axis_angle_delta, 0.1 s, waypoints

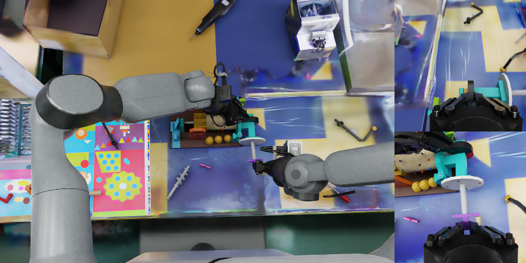R 312 -167 68, 24 23 -94, -2 -97 -24, 12. L 459 -149 91, -1 -61 -79, -100 1 1, 12. Camera 136 23 1135, 26 -1 -96, -3 -100 0

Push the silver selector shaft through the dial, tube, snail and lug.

right position: 0.8 0.5 0.1; rotation: -1.00 -0.02 0.07 8.3; gripper: 0.0
left position: 0.0 0.0 0.0; rotation: -0.39 0.02 0.92 0.1; gripper: 0.0
